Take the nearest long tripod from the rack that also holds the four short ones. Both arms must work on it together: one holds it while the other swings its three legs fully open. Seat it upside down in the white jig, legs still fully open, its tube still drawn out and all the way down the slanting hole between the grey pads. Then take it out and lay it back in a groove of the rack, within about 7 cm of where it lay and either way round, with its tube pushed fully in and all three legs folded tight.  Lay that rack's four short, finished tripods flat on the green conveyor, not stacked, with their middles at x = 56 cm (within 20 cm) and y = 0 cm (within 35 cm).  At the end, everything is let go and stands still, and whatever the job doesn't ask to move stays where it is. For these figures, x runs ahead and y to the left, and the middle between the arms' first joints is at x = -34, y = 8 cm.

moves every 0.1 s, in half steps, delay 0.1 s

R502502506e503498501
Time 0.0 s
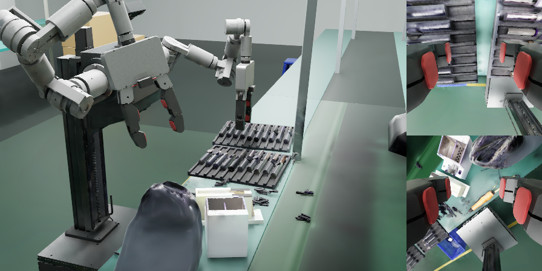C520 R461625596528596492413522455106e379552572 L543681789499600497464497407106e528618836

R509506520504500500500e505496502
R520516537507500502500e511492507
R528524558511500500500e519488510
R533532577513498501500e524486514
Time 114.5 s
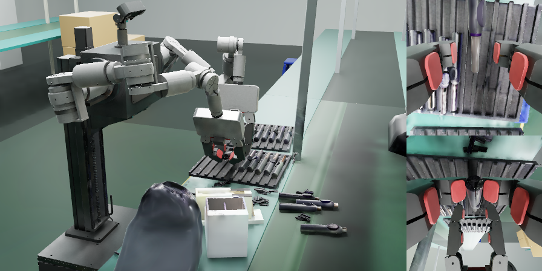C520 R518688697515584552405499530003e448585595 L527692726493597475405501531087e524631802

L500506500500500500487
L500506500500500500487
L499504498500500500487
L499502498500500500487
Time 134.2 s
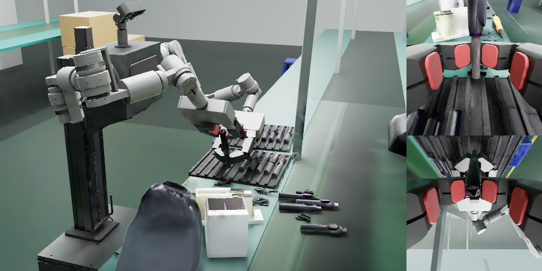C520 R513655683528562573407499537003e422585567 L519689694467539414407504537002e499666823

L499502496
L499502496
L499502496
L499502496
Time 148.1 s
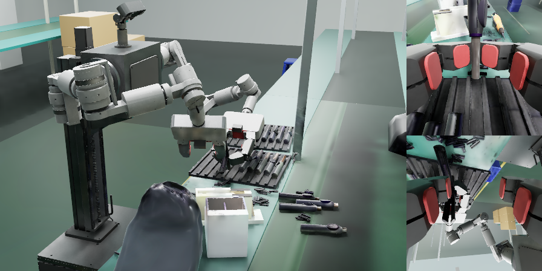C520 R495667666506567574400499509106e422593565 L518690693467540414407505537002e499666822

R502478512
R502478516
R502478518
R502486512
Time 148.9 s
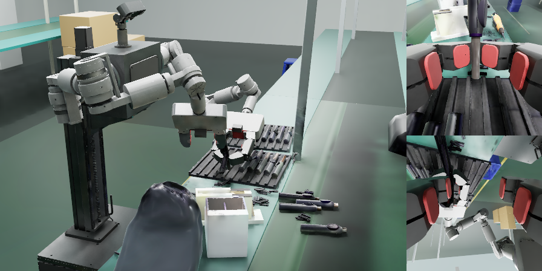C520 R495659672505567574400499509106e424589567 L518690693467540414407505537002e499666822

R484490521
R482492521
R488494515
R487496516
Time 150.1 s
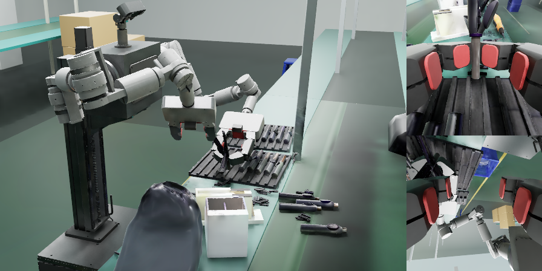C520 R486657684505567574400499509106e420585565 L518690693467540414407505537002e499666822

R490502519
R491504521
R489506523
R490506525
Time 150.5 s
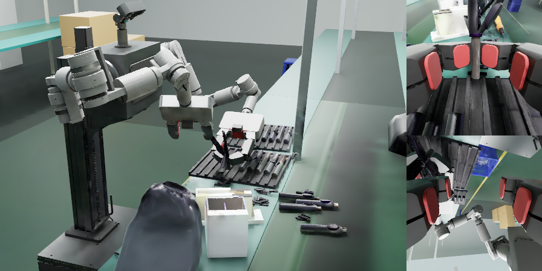C520 R483657688506567574400499509106e421585566 L518690693467540414407505537002e499666822

R490506525
R491506522
R493508522
R494510524
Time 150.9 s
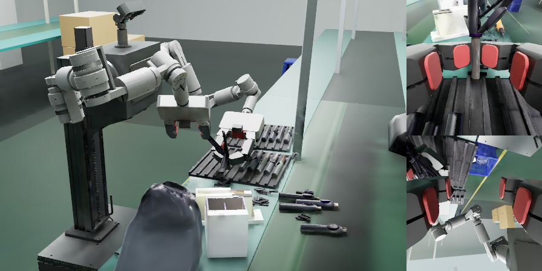C520 R481659693505567574400499509106e422584567 L518690693467540414407505537002e499666822

R492512524
R494512525
R497508516
R495508515
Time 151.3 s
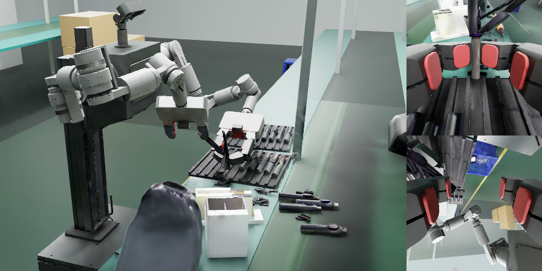C520 R480661698505567574400499508106e423584568 L518690693467540414407505537002e499666822

R492514518
R494514517
R495514515
R495514515e505488509
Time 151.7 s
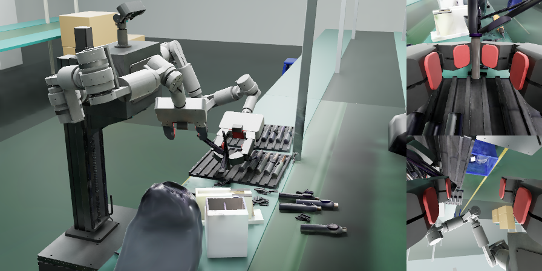C520 R479663701506567574400499509106e424584569 L518690693467540414407505537002e499666822

R498510511e505486509
R499506509
R502498493
R507492478
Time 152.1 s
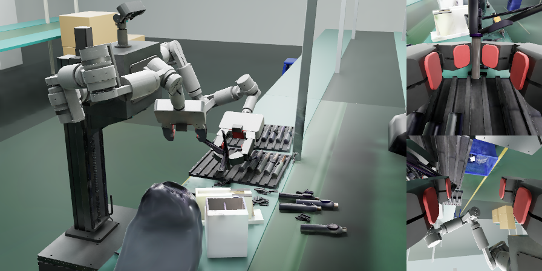C520 R478665703506567574400499509106e425582570 L518690693467540414407505538002e499666822

R506492475
R510490475
R508490476
R508490476
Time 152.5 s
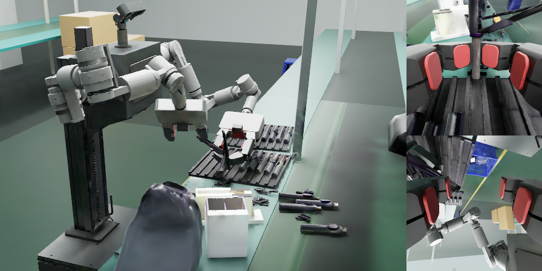C520 R479664699505567574400499508106e424582568 L518690693467540414407505537002e499666822

R508490476
R508492476
R509494473
R509494473
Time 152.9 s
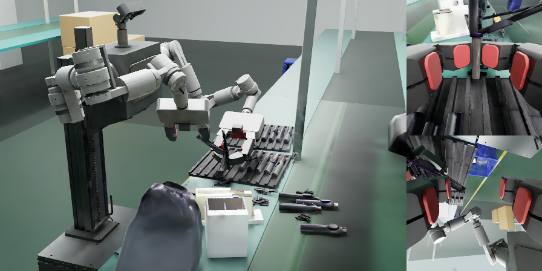C520 R481662693505567574400499508106e422583567 L518690693467540414407505537002e499666822

R509494473
R509496473
R509496473
R507494474
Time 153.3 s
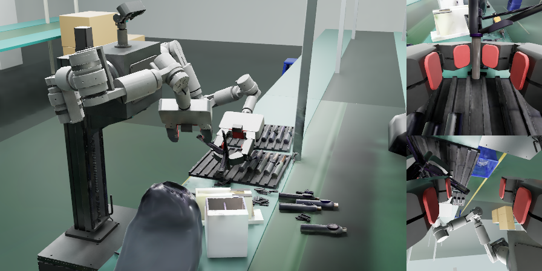C520 R483661688505567574400499508106e420584566 L518690693467540414407505537002e499666822

R510494475
R513496476
R514496476
R513496476
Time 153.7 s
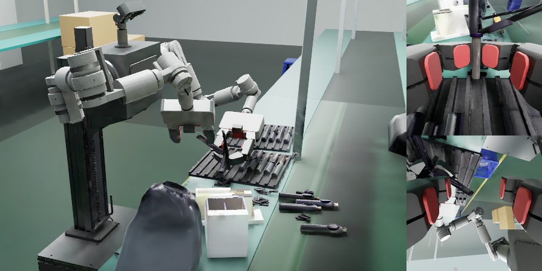C520 R486659682505567574400499508106e420585565 L518690693467540414407505537002e499666822

R512496474
R511498479
R516496486
R521494488
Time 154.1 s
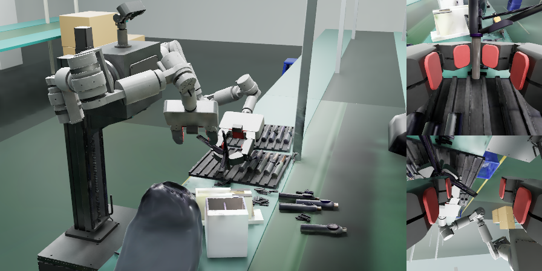C520 R488659678506567574400499508106e420586565 L518690693467540414407505537002e499666822

R524492489
R518496491
R519494499
R521492505
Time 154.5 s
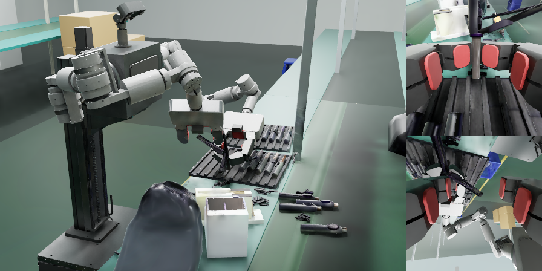C520 R493657676506567574400499509106e423586567 L518690693467540414407505537002e499666822

R524490508
R526492507
R517494505
R517496506
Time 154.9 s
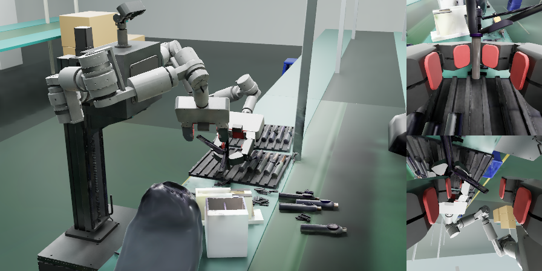C520 R498655677506567574400499509106e427586570 L518690693467540414407505537002e499666822

R524496508
R527496509
R525496510
R515498507
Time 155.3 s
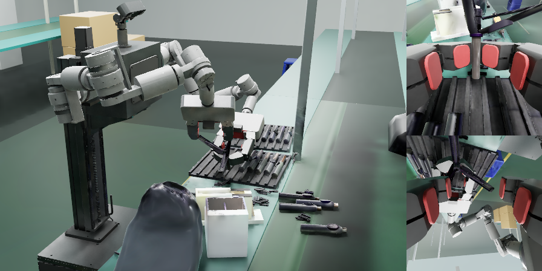C520 R502654678506567574400499509106e431585573 L518690693467540414407505537002e499666822

R516498509
R521500511
R524500514
R523500517
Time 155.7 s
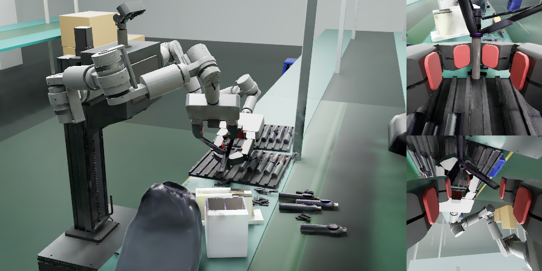C520 R506654680506567574400499509106e434586576 L518690693467540414407505537002e499666822

R520500514
R519502512
R520506514
R521506518
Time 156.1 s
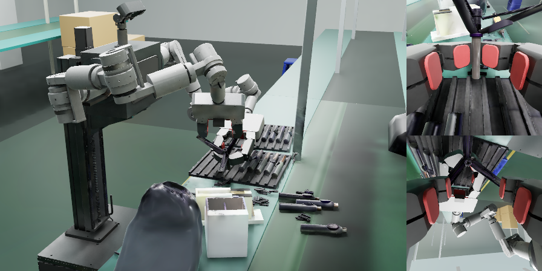C520 R512654683506567574400499509106e439586581 L518690693467540414407505537002e499666822

R521506518
R516506515
R516508515
R519510516
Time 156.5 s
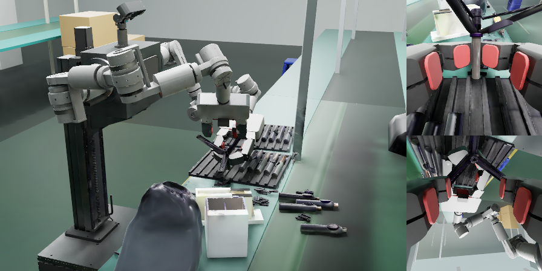C520 R516655687506567574400499509106e443587586 L518690693467540414407505537002e499666822

R520510518
R520510518
R519512516
R519514516
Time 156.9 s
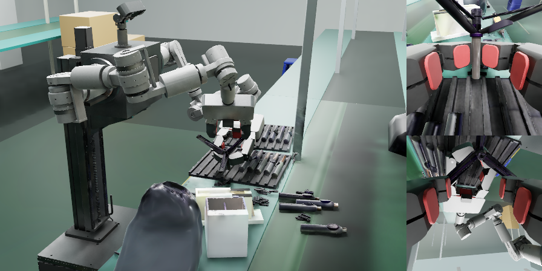C520 R520657690506567574400499509106e447588591 L518690693467540414407505537002e499666822

R516514513
R513514512
R512512510
R510510509
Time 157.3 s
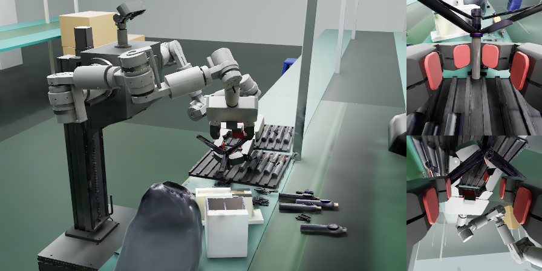C520 R523660693506567574400499509106e449590596 L518690693467540414407505537002e499666822

R507508506
R498496494492502501500
R492484484484504502500
R492482479481504501500
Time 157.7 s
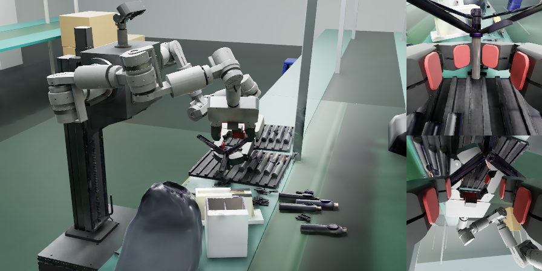C520 R524661693506570571400498510106e450588598 L518690693467540414407505537002e499666822

R492488477483502500500
R489494476483502500500
R487496475481502501500
R492498484489502500500
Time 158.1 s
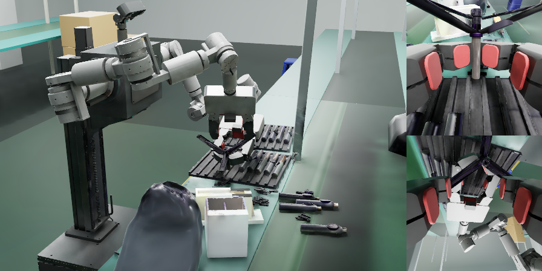C520 R522658689507577563401499512106e449581599 L518690693467540414407505537002e499666822

R494502483489502500500
R490506478487502500500
R488506473485502499500
R489506481487502500500
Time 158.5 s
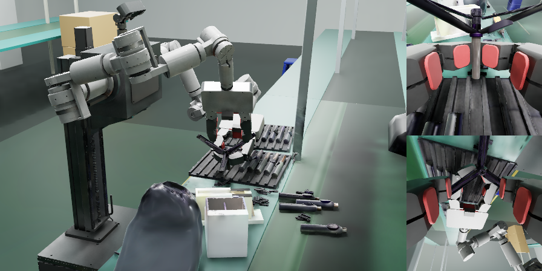C520 R519659684508584554401501513106e447576600 L518690693467540414407505537002e499666822

R491508480487504500500
R490512478485504501500
R489512476485502499500
R490512478487502500500
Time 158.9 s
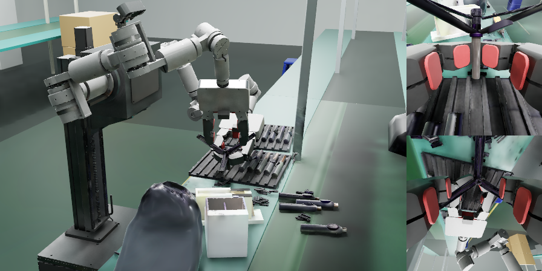C520 R517661681508588547401501515106e446572600 L518690693467540414407505537002e499666822

R491514480487502500500
R491518480485502499500
R489518481485502499500
R492514484487502500500
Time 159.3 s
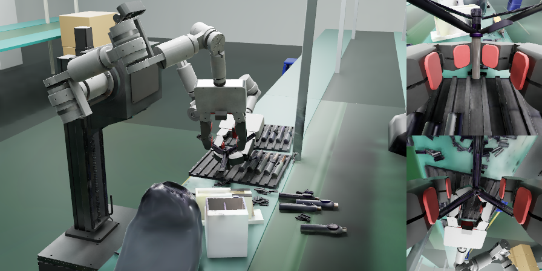C520 R515664676509593536401503516106e445569602 L518690693467540414407505537002e499666822

R493516488487502500500
R494518489485502501500
R494518489485502501500
R493516492487502500500
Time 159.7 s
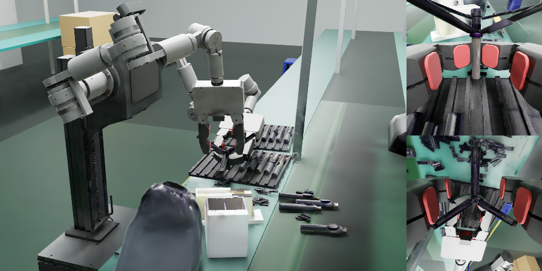C520 R513668673509596527402504517106e445567606 L518690693467540414407505537002e499666822

R496516495487502500500
R500516500487502500500
R500514500487502500500
R500512500487502500500
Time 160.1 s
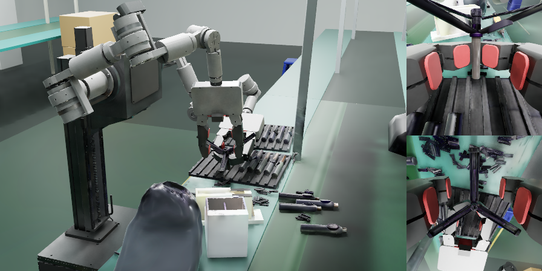C520 R513671672509598518402506518106e446566612 L518690693467540414407505537002e499666822

R498510501491502499500
R501510502
R502510499
R503508501
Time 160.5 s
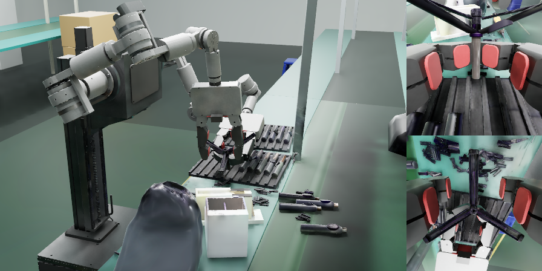C520 R513673673510599513402507519106e447565616 L518690693467540414407505537002e499666822

R503508501
R500508500
R500506500
R501504502e506514500
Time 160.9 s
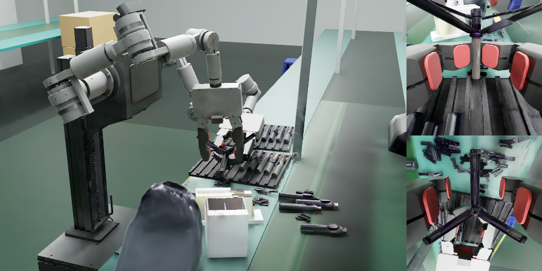C520 R513674673510599513402507519106e448566616 L518690693467540414407505537002e499666822

R503504501e508514499
R502506499
R500506500
R500504500
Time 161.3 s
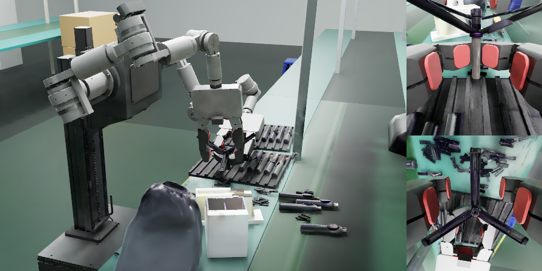C520 R513675673510599513402507519106e448568616 L518690693467540414407505537002e499666822

R500504500
R502506499
R502506499
R500504500
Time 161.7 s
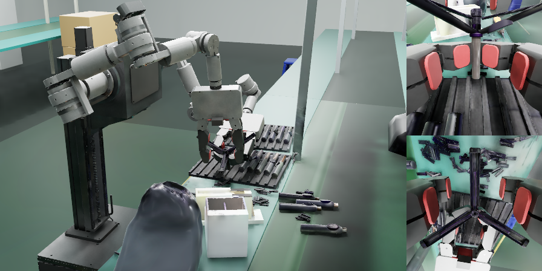C520 R513676673510599513402507519106e449568615 L518690693467540414407505537002e499666822

R501504502
R501506502e507512502
R502504499e506514500
R500502500
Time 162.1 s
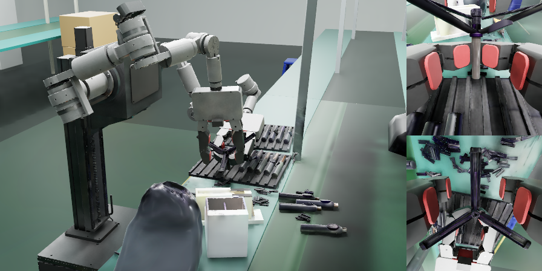C520 R514677673510599513402508519106e449569615 L518690693467540414407505537002e499666822

hold
hold
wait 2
R501508502498500501493
R501514502498500501493
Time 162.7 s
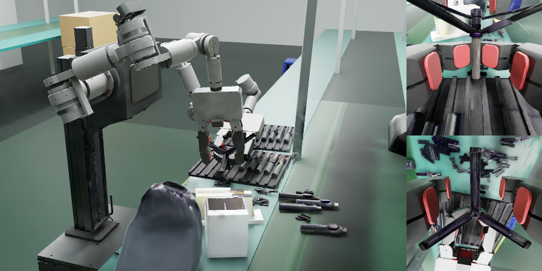C520 R513677673510599513402508519106e449570615 L518690693467540414407505537002e499666822

R501514502497498499493
R501512502499498498487
R501512502
R501510502500500500493
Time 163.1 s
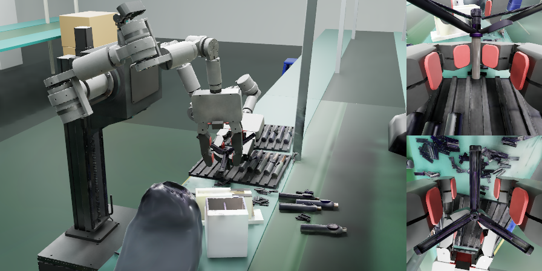C520 R513680674510599512402508518090e450571616 L518690693467540414407505537002e499666822

R503508501498500501487
R501508502500500500496
R501508502500500500488e504512494
R500506500
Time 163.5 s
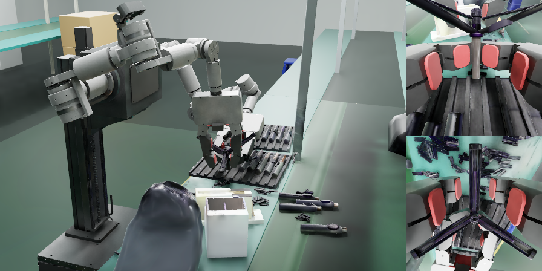C520 R514682674510599511402508518059e451572616 L518690693467540414407505537002e499666822

R500504500500500500487
R500504500500500500487
R500504500500500500487
R501504502500500500487
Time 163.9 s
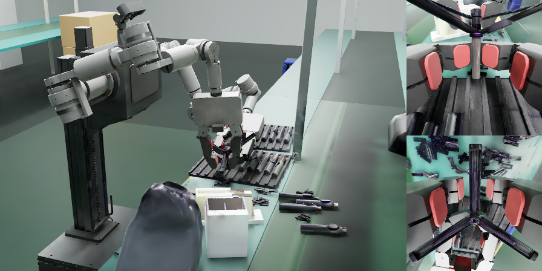C520 R514683674510599511402508518040e451573615 L518690693467540414407505537002e499666822

R501504502500500500491
R500504500500500500487
R500504500500500500494
R502504499
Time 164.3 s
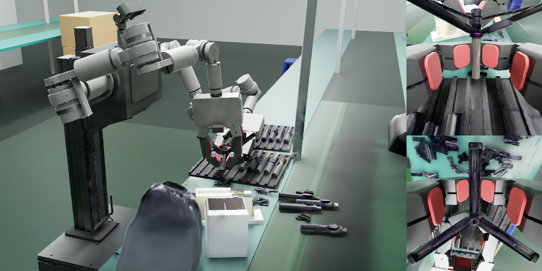C520 R514684674510599511402508518010e451574615 L518690692468540414407505537002e499666822

R501504502
R500504500
R502504499e504514494
R502504499e504514494
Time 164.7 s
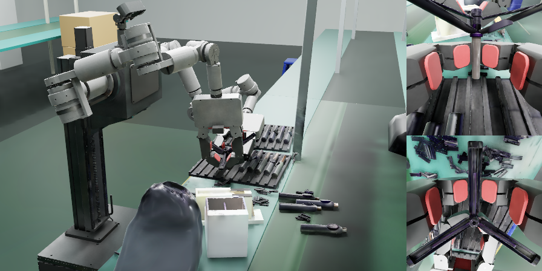C520 R514685674510599511402508518003e452574615 L519690692468540414407505537002e499666822

R500504500
R500504500
R501504502
hold
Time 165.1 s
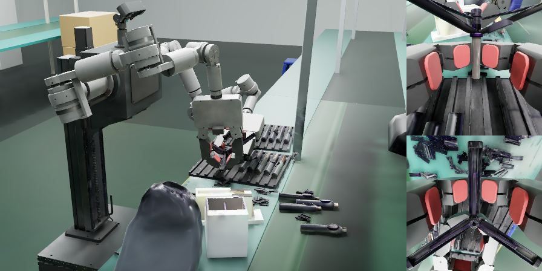C520 R514686674510599511402508518003e452576615 L519690692468540414407505537002e499666822

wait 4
L502500506500500500526
L503496509500500500526
L505494513500500500540
L506492517500500500523
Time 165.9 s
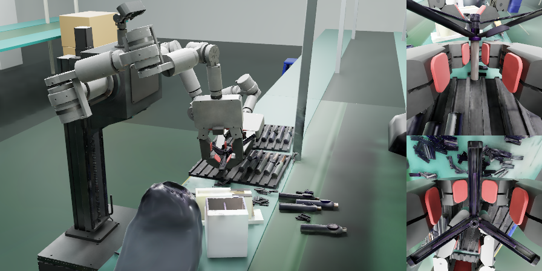C520 R514686674510599511402508518003e452576615 L518689693467539414407505538034e499666822

L508492521500500500540
L509492520500500500540
R498494494 L510490522500500500531
R496486489 L509488524500500500514
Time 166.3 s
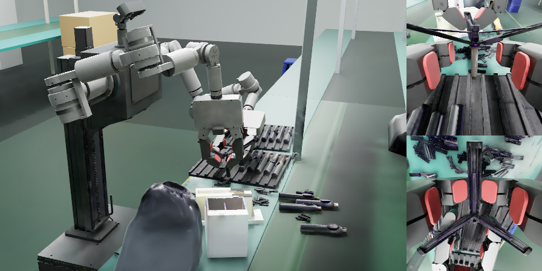C520 R514686674510599511402508518002e452576615 L520687697467539414407505538099e500665825

R494482485 L508488521
R494480483 L506490517
R494482483 L505490513
R496488489 L503494509
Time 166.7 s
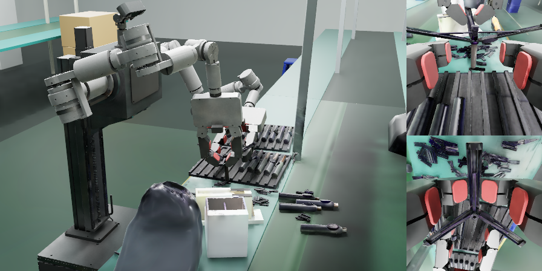C520 R513683671510599511402508518002e451574612 L522685701467539414408505538106e501664827

R495486487 L502492506
R492482484 L501486504
R491480482 L503484501
R495484487 L503488501
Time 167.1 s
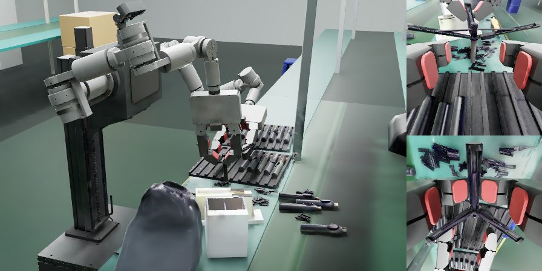C520 R512679668510599511402508518002e449572610 L522682702467539414408505538106e502663827

R495484487 L500488500
R493480486 L499486496
R493478481 L498484494
R495482487 L499488496
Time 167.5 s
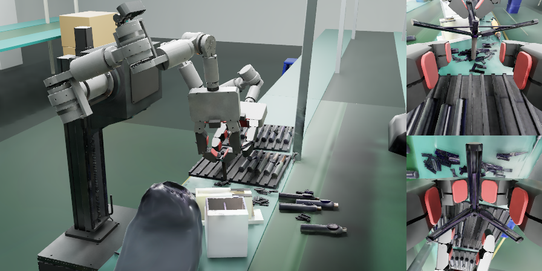C520 R511676665510599511402508518002e448571608 L522680702467539414407505537106e503663827

R498492494 L499496498
hold
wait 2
R501494502 L497500492492498503500
R501490502 L494500485486498503500
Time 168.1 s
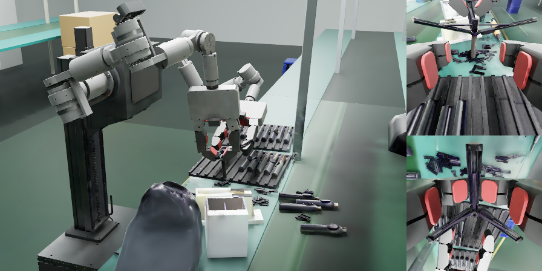C520 R510674664510599511402508518002e447569607 L522678701468538414407506537106e502663827

R501484504 L491500480482498504500
R500478506 L492498477482498502500
R501476508 L492500477484496502500
R502480506 L492500479484496504500
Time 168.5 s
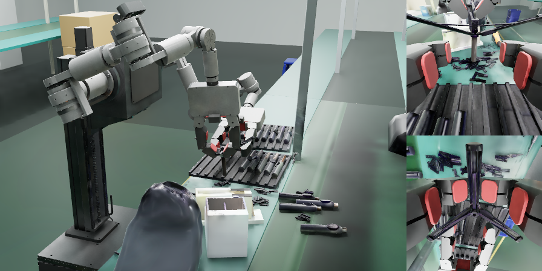C520 R510670664510599511402508518002e447568608 L520678698468527409407508535106e497667826

R501486504 L494500485488498502500
R501486504 L495500487490500502500
R501486504 L494500485490498502500
R501488504 L494498485490498502500
